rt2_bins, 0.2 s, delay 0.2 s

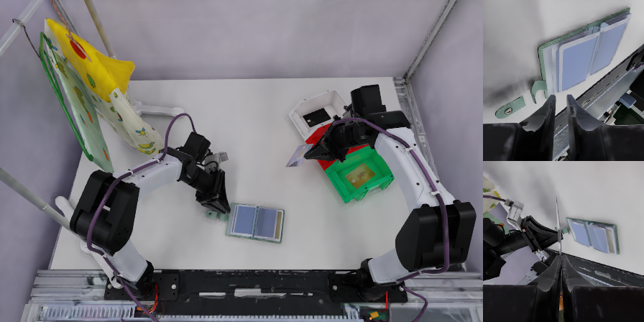R 311 -150 193, 27 58 -77, -44 -64 -63, 0. L 212 82 51, -12 -61 -79, -9 -78 62, 12. Camera -134 2 972, 48 3 -88, 1 -100 -3

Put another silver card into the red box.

0 145 115 128 121 132 119 255 128 127 128 128 128 128 219
